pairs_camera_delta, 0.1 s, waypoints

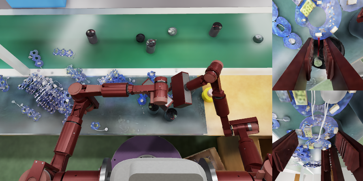R 162 34 1076, -49 30 82, 2 94 -34, 52. L 100 62 1073, 1 34 94, 71 66 -24, 13. Camera 1126, -2 -33 -94

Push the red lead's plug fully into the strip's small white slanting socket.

R: rotation rx=+0.1 ry=+0.0 rz=+0.3 grip=-42 | L: position x=+0 y=-1 z=-2 rotation rx=+0.2 ry=+0.1 rz=-0.6 grip=+17
